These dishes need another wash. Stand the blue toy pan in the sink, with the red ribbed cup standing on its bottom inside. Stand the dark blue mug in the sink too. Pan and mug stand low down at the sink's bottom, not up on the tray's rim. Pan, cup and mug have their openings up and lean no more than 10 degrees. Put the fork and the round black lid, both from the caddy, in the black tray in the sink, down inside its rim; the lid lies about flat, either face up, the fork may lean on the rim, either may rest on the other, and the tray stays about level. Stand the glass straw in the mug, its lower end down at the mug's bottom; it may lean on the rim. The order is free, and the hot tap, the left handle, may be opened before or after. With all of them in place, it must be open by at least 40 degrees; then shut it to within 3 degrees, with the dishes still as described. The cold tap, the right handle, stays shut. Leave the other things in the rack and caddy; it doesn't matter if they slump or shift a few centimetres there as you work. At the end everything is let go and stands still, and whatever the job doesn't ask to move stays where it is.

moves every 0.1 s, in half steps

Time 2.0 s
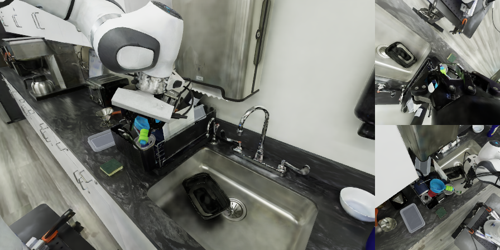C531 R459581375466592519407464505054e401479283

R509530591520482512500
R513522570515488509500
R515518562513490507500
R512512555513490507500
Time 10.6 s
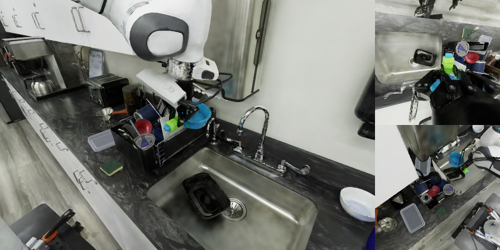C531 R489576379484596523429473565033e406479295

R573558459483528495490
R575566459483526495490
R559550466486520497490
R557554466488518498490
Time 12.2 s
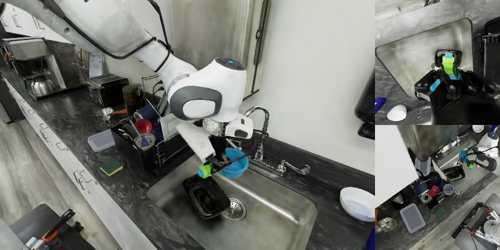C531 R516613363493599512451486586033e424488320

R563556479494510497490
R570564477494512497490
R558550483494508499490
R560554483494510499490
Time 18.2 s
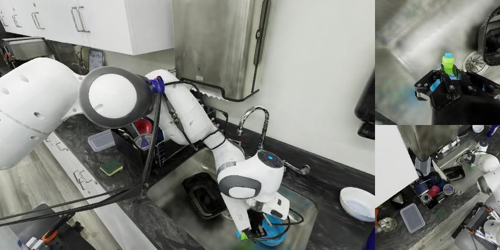C531 R551675346497600500477500597036e460536337

R509508504503502496519
R506506503500500498513
R502504500
hold
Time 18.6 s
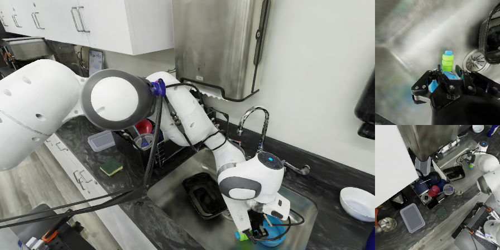C531 R552676347499600501478499597052e461537337

hold
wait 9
R498454500
R498406500
R473372511504498503500
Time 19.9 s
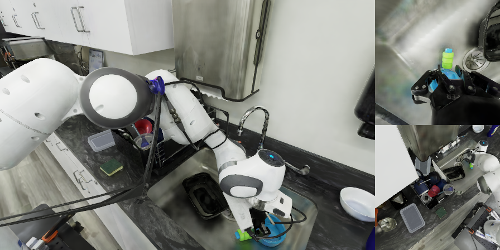C531 R554672347500600500477500597052e459535337

R443350524507496505500
R400356536510492510500
R401396526508494510500
R383410529510490512500
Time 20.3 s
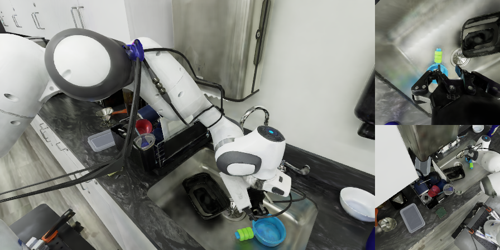C531 R549654353499600505475495597052e453521336

R372416531510490512500
R360410539512486512500
R352400549516486511494
R380418534512488510494
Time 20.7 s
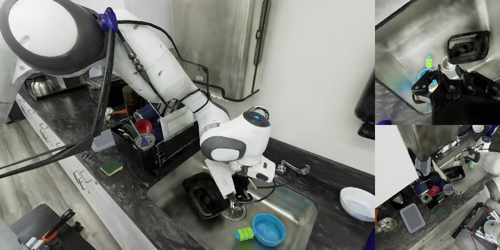C531 R535644361495599510470489595048e445509334

R378414532512488510495
R376412531512488510500
R366404540514486511500
R357396548516486511500
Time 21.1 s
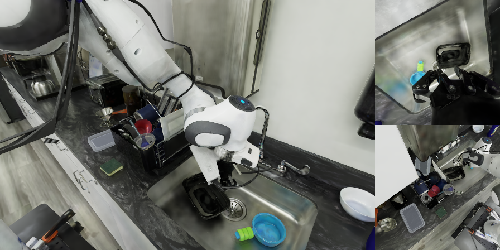C531 R522633368491598516465482592046e436499329

R384418531513490509500
R385418529513490509500
R381416528513490509500
R369408536512488510500
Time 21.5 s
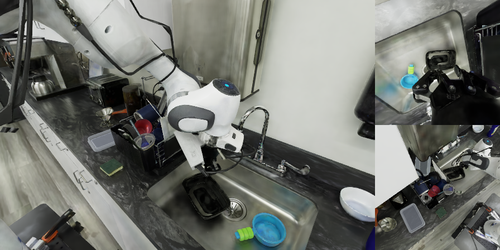C531 R508622375487597522461474588046e427491323

R361400545514486511494
R357394548515488509494
R357394546515488509494
R356396542515490509500
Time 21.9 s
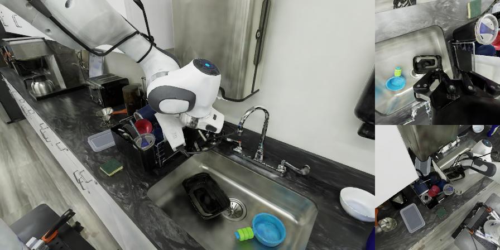C531 R494610384482594528456467583040e418485315

R358396538514490511500
R361398537514490511500
R362400539514490511500
R364402541514490511500
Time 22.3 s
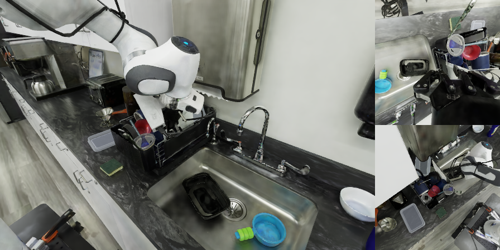C531 R477596393477591534451459577039e409480306

R374420543512492510495
R387438546513494509495
R398454546511496508500
R426472527507498507500
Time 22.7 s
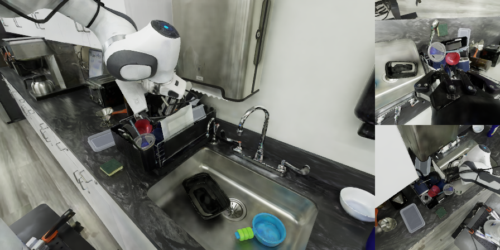C531 R460585403472588539448452570034e403479299

R436492535507498507500
R442506546507500507500
R442516558507500507500
R454520550505498505500
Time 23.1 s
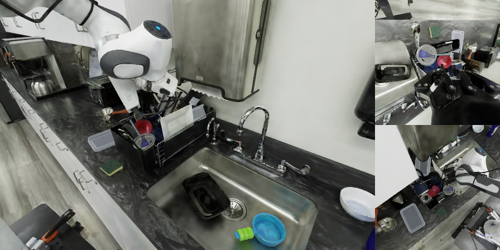C531 R453584409468586541449448568034e402479300

R464526548
R475526544
R484522544504500501500
R486520542
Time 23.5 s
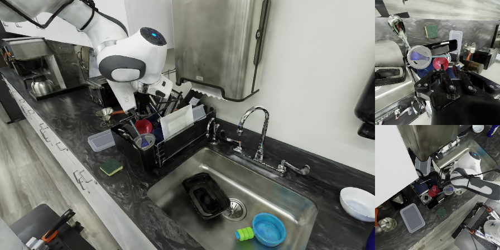C531 R448587415467585542448447567034e403479304

R489516537
R492514533504498501500
R492512529
R493510527
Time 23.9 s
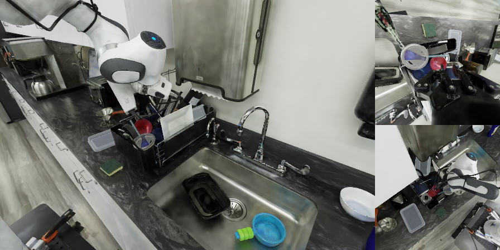C531 R446589419466584542448446566034e404480307

R493510525
R491510527
R494508521
R497508516
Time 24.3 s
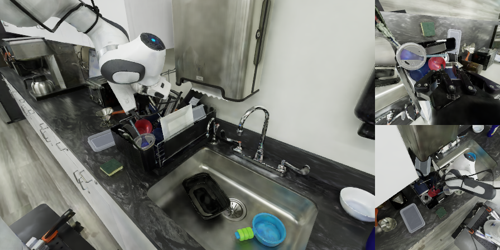C531 R445590421466584542448446566034e404480309

R498506512
R500504510
R498502510
R499502508
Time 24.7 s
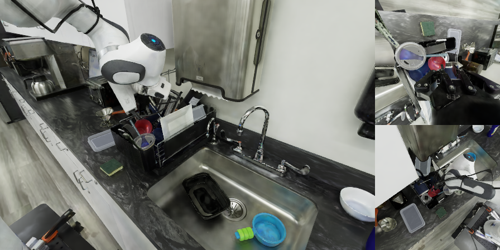C531 R445590422466584542448446566034e405480309

R499502508
R499502504
hold
hold
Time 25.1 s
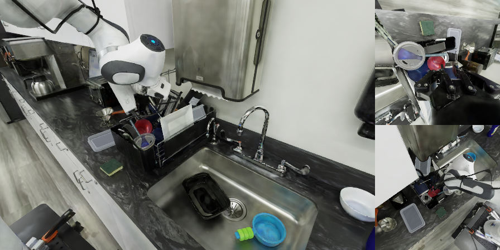C531 R445591423466584543448445566034e405480310

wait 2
R493524513
R489546524
R489554528
R488560530498502500500
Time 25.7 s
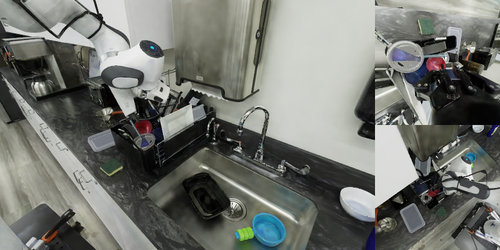C531 R444595425466583543448445566034e406481313

R492552529
R493542525
R496532520
R497522516
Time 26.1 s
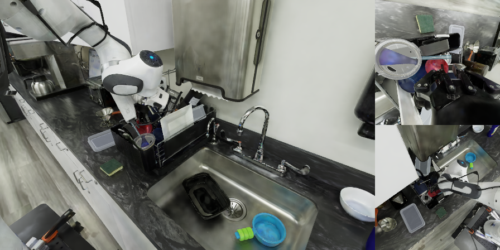C531 R442602428466584543449445566034e407483319

R498516512
R496514509
R496514509
R496512509
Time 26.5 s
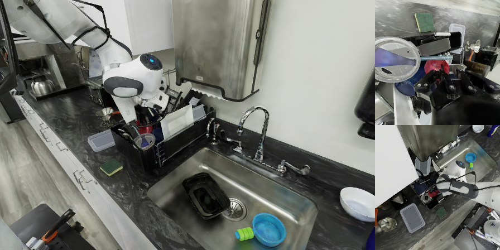C531 R442604430466584543449445566034e408484321

R497512507
R497512507
R497508506
R497506504
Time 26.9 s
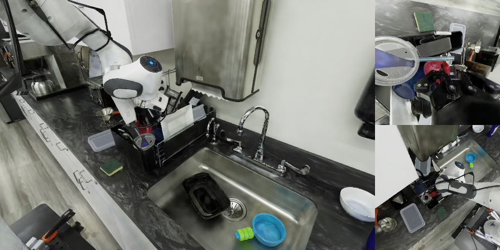C531 R441606431466584543449445566034e408484323

R500502502498500500466
R500500502498500500466
R500500500498500500469
R500500500498500500479
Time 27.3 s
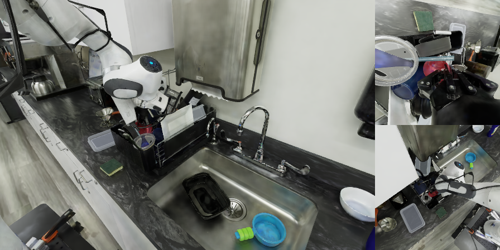C531 R441606431466584543449445566008e408485323

R500500498498500500488
R500500498498500500495
R500500498498500500495
R500500498498500500495
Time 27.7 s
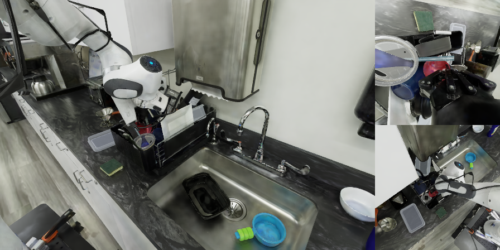C531 R441606431466584543449446566005e408485323

hold
hold
hold
hold
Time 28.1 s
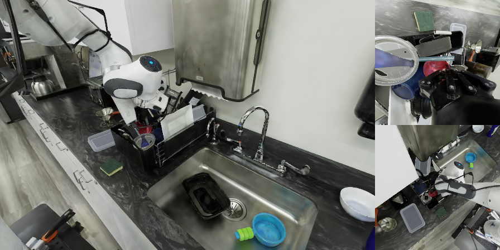C531 R441606431467584542448446567005e408485323

hold
hold
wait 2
R513490505495500505495
R527480509490500510495
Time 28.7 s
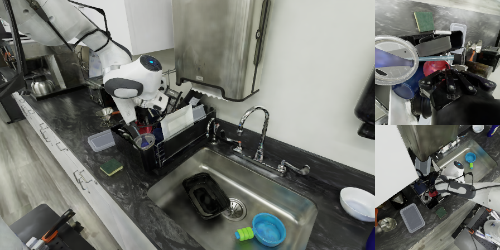C531 R441606431466585541449447568005e408485323

R542454496490500510495
R553430479494500509495
R547402466497500506495
R536376460
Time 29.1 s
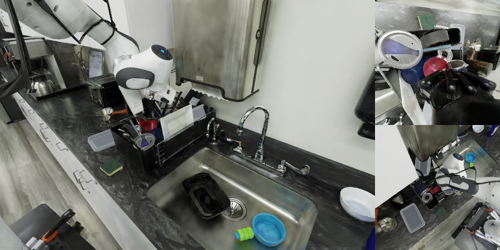C531 R449598430464586537450449570005e409484321

R519352453500500502495
R505342442496500499495
R504356413486500489495
R507374389477502481495
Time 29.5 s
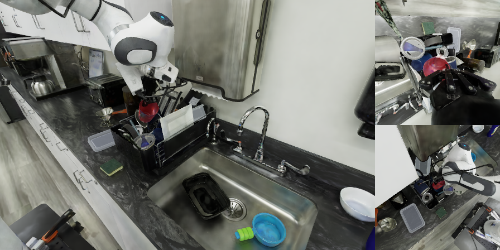C531 R453578423468589534448454572005e406481310

R512392370470504476495
R514404360466504473495
R513412356463504471495
R513416356463504471495
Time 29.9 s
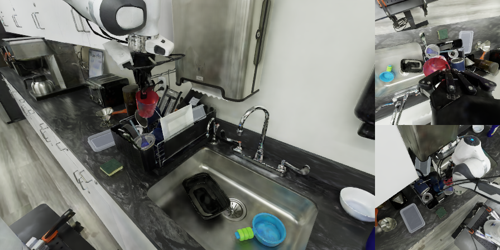C531 R457563405483597517444476580005e399478297

R513416358461504470495
R514414360461504470495
R507438400474502479495
R499462441486502489495
